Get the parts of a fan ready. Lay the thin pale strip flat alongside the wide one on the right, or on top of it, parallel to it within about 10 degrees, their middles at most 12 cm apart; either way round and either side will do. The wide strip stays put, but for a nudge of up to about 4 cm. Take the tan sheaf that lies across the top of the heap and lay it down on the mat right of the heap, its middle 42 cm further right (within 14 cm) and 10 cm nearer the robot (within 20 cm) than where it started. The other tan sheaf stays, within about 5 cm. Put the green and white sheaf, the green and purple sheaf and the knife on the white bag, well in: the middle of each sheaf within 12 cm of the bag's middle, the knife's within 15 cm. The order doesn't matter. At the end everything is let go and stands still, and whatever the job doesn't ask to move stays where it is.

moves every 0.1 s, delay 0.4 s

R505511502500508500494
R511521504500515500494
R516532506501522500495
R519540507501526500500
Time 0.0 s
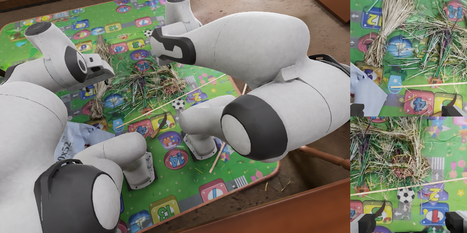C569 R501639380501600497593500537078e545550276 L408634344500600503591498541078e453551235

R520544507500528500491
R520544507500529500500
R519544507500529500492
R518544507500529500500
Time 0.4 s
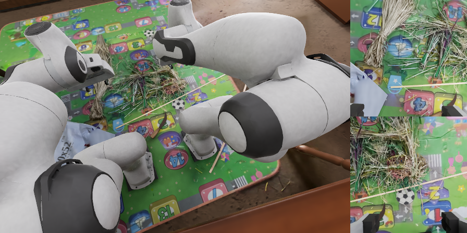C569 R504643381501600498597499525066e543550276 L408634344500600503591498541078e453551235

R517544507500529500492
R517544507500529500500
R517544507500529500492
R517544507500529500500
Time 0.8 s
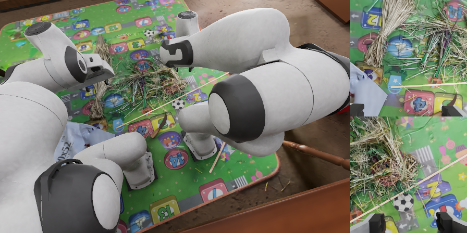C569 R511654383501600498600499498055e539548282 L408634344500600503591498541078e453551235

R517544507500529500492
R517545507500529500500
R517545506500529500492
R517546506500529500500
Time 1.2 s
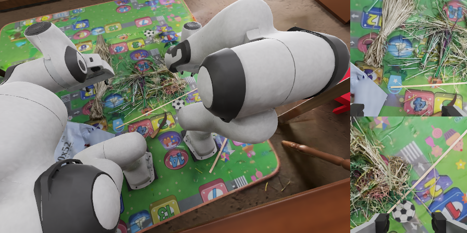C569 R516665385500600499595499470044e535545291 L408634344500600503591498541078e453551235

R516546506499529500491
R515547506499529500500
R513548506499525500495
R511547507500521500500
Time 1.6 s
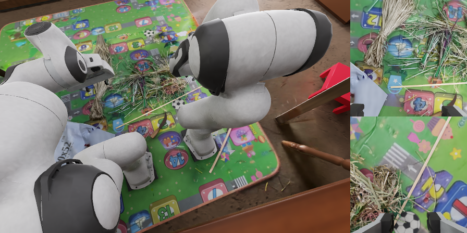C569 R522675387500600500583500445034e532544304 L408634344500600503591498541078e453551235

R508544507500516500500
R507540507500513500500
R505530506499509500500
R505526505499507500500
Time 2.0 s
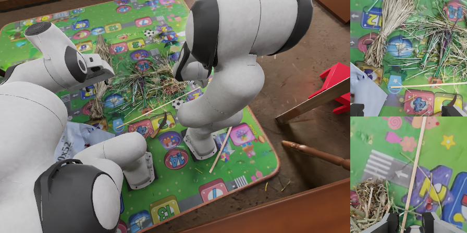C569 R527687387500600500565500424025e531545319 L408634344500600503591498541078e453551235

R504522505500505500500
R504520504501505500500
R504518503500504500500
R503518503500504500500
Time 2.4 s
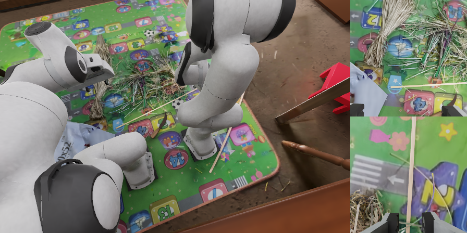C569 R529696388500600500556500417025e532549332 L408634344500600503591498541078e453551235

R503517503500504500500
R503517503501504500500
R502515503501503500500
R502512502
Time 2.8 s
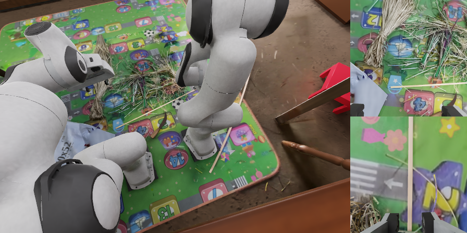C569 R530700389500600499552500415025e532551338 L408634344500600503591498541078e453551235

R501509502
R501507502
R501506502
R501506501
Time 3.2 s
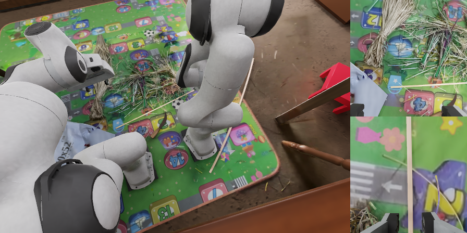C569 R530703389499600500550500413025e533553342 L408634344500600503591498541078e453551235

R501505501
R500504500
R499502500
hold
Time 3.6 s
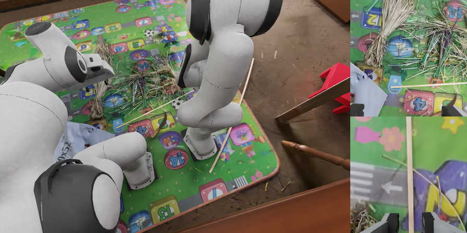C569 R530704389499600500549500413025e533553343 L408634344500600503591498541078e453551235

hold
hold
hold
hold
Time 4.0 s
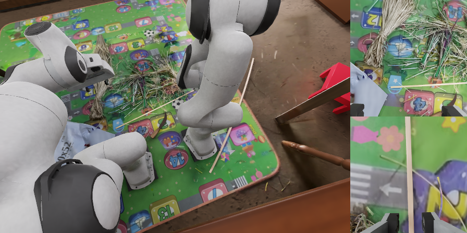C569 R531705389500600500549500413025e533554345 L408634344500600503591498541078e453551235

hold
R501502500
R501505499
R501505499
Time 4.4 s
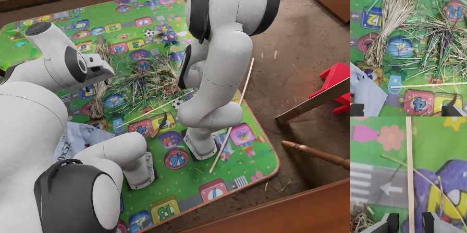C569 R530705389500600500549500413025e533554345 L408634344500600503591498541078e453551235

R500508499
R500510499
R500509499
R500510499499499500500
R501511500
R501509500
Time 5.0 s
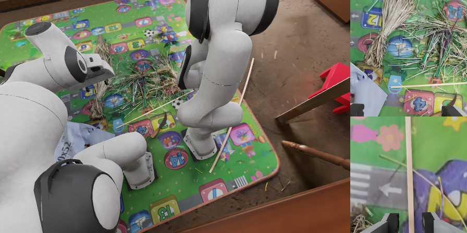C569 R531706389500600501549501413025e533555346 L408634344500600503591498541078e453551235

R501510501
R500511501
R500509501
R500510501
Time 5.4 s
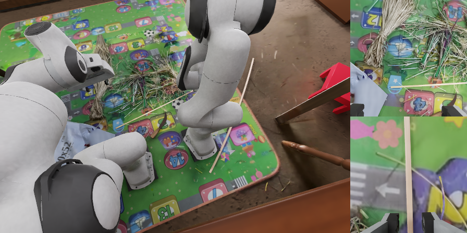C569 R531708389500600500549500413025e532556349 L408634344500600503591498541078e453551235

R500510501
R500510501
R500510501
R500510500
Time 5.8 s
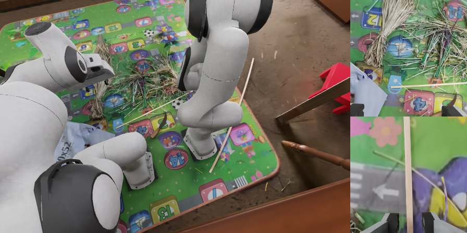C569 R531710389500600500549500413025e532558351 L408634344500600503591498541078e453551235

R501509500
R501508501
R501507501
R500507501
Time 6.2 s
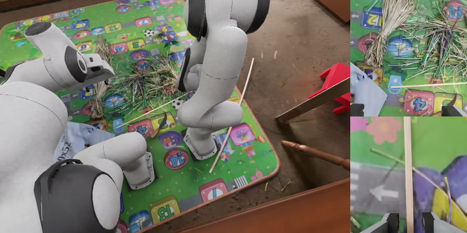C569 R531712389500600500549500413025e532560353 L408634344500600503591498541078e453551235

R500507501
R500507501
R500507501
R501508501
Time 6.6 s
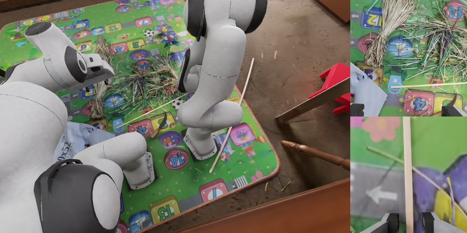C569 R531714389500600500549500413025e532561355 L408634344500600503591498541078e453551235

R500500500
hold
hold
hold
R500498500
R500495500
R500495500
R500495500
R500496500
R500498500
R500499499
R500501499
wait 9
R500501499500500500495
R500501499500500500495
R500501499500501500495
R500501499500500500495
R500501499500500500495
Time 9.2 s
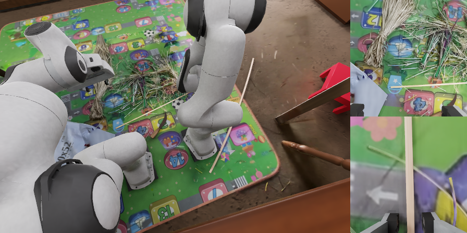C569 R531714389500600500549500413024e532562356 L408634344500600503591498541078e453551235

R499500500500500500495
R499500500500500500495
R499500500500500500495
R500500500500500500495
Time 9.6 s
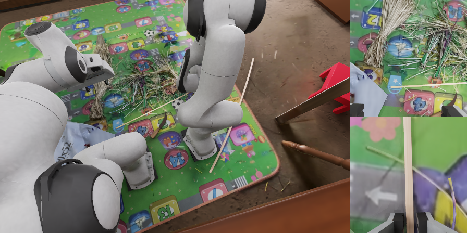C569 R531714389500600500549500413012e532562356 L408634344500600503591498541078e453551235

R500500500500500500495
R500500500500500500495
R500500500500500500509
hold
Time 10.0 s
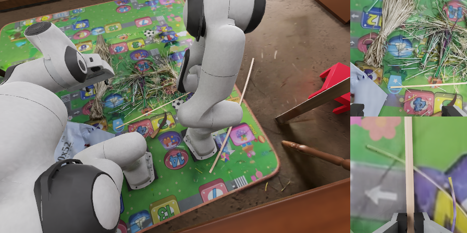C569 R531714389500600500549500413007e532562356 L408634344500600503591498541078e453551235

hold
hold
R504483500500500500490
R507467500
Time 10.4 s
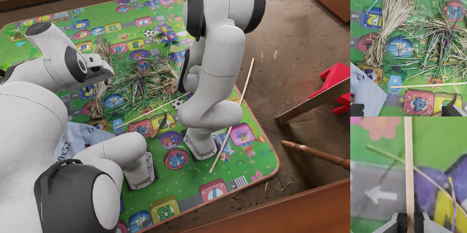C569 R531714389500600500549500413007e532562356 L408634344500600503591498541078e453551235

R519460506
R532458510501499500493
R540461512501498500493
R545473513
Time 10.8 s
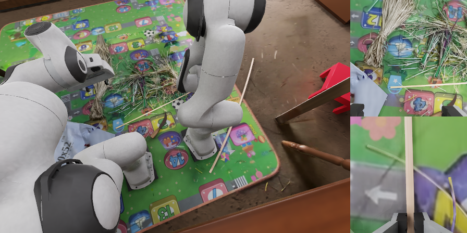C569 R531714389500600499549499413007e532561355 L408634344500600503591498541078e453551235

R546482515500497500493
R546490518500497500493
R534494516500497500493
R534496518500497501493
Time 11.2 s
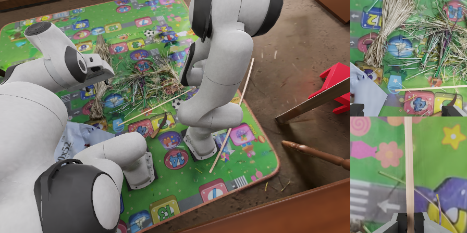C569 R539705392500600500550500413007e536555346 L408634344500600503591498541078e453551235

R536498519499497501493
R542500522499497501493
R535501519
R536502519499498500493
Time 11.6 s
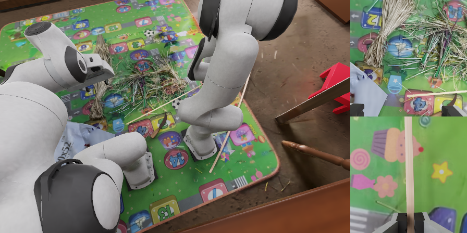C569 R551701396500600500552500414007e541554343 L408634344500600503591498541078e453551235

R537503520499497500493
R542502523499497500493
R537502519
R541502519500498500493
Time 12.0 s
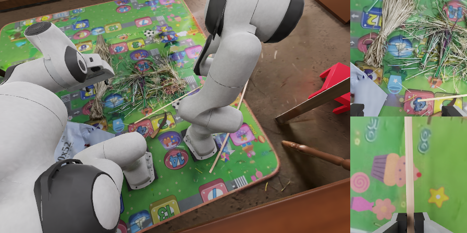C569 R562700401500600500554500416007e545555344 L408634344500600503591498541078e453551235

R543502519500498500493
R547501521499497501493
R539501518
R541501519
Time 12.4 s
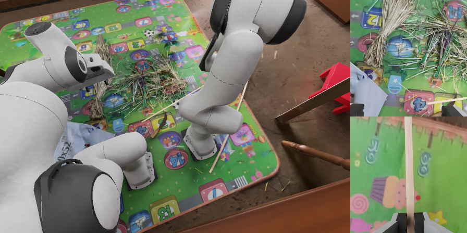C569 R571700406500600500556500417007e549557346 L408634344500600503591498541078e453551235

R542501520500498500493
R546501522500497500493
R539501518
R541501518
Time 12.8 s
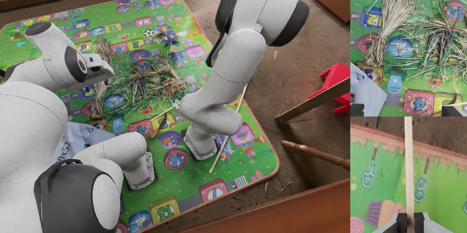C569 R582700411500600500558500419007e554559348 L408634344500600503591498541078e453551235

R543501519499498500493
R548501522
R541501518499498500493
R544501518
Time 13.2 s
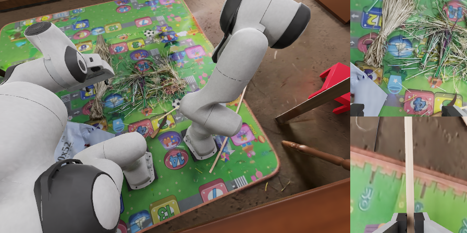C569 R593700416500600500560500420007e558562350 L408634344500600503591498541078e453551235

R545501519499498500493
R550500521500497500493
R543500518
R545500518
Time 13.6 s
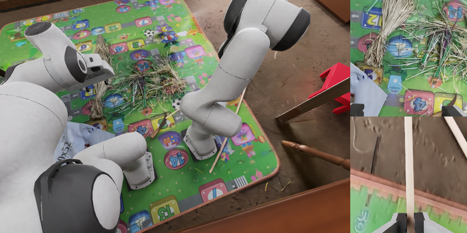C569 R603700421500600500562500422007e562566352 L408634344500600503591498541078e453551235

R546500519499498500493
R550500521
R543500517499498500493
R546500517500498500493
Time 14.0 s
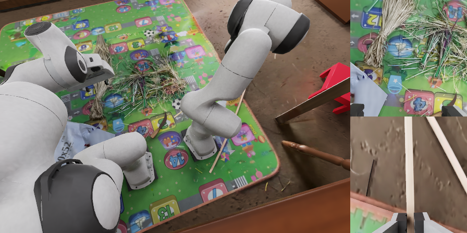C569 R614700426500600500564500423007e566570355 L408634344500600503591498541078e453551235

R548500517500497500493
R553499518
R545499515
R548499513499497500493
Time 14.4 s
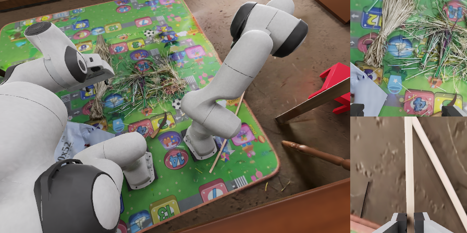C569 R624700431500600500566500425007e571575357 L408634344500600503591498541078e453551235

R550500511499496500493
R556499511499496500493
R548499508
R547499495500495499493
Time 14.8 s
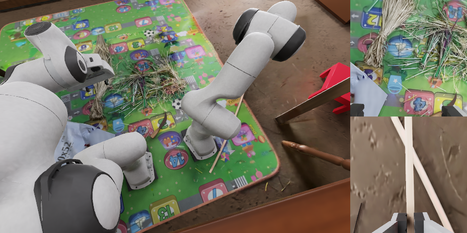C569 R635700435499600500568501426007e576581359 L408634344500600503591498541078e453551235

R545499483500492499493
R544498474500490499493
R531497463500491499493
R517496457500491499493
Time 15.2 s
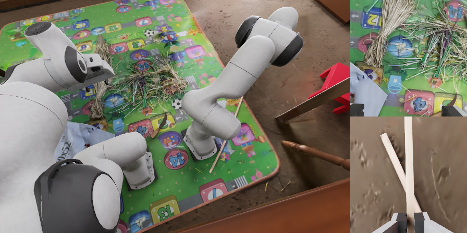C569 R646700437499600500571501429007e580588360 L408634344500600503591498541078e453551235

R503496452500492499493
R497493461500494499493
R490490459500495499493
R486487456501495498493
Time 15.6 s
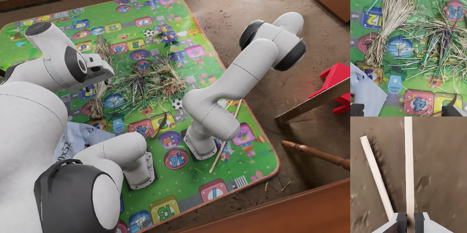C569 R656702430499600500577501436007e584590357 L408634344500600503591498541078e453551235

R483488451501494498493
R486488457501495498493
R484487455501495498493
R483487454501495498493
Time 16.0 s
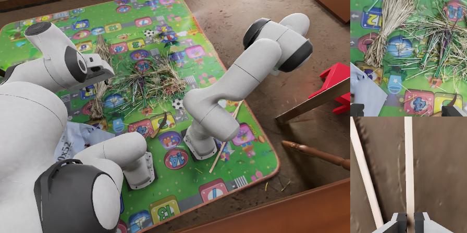C569 R655704420498600499581501441007e585586354 L408634344500600503591498541078e453551235

R481488450501494498493
R485488458501495497493
R484489457502495497493
R482490456502495497493
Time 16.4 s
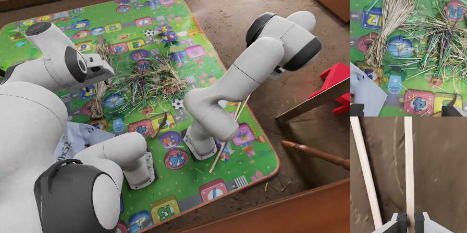C569 R650704409498600499584501445007e583579349 L408634344500600503591498541078e453551235

R480491452501494498493
R484490460501495498493
R482491460501496497493
R480493460501496497493
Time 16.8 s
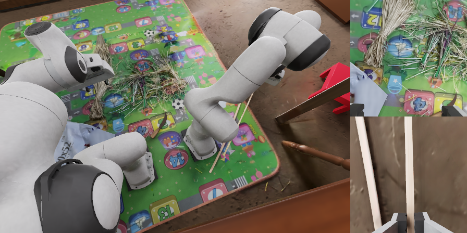C569 R645704398498600499586502449007e581573345 L408634344500600503591498541078e453551235

R476496456501496497493
R481495463501497497493
R480497463501498497493
R479498464501498497493
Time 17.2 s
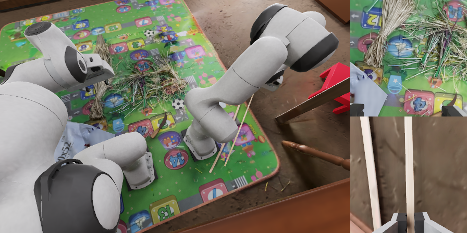C569 R640705387497600499588502452007e580569340 L408634344500600503591498541078e453551235

R478499464501499497493
R480499467501499497493
R484499472501499497493
R488499477501499497493
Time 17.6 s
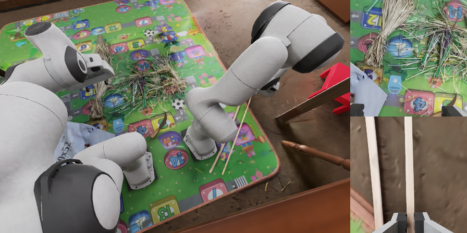C569 R633707377497600499589502454007e578566337 L408634344500600503591498541078e453551235

R491499481501498497493
R494499483501498497493
R497497486501498497493
R500499489
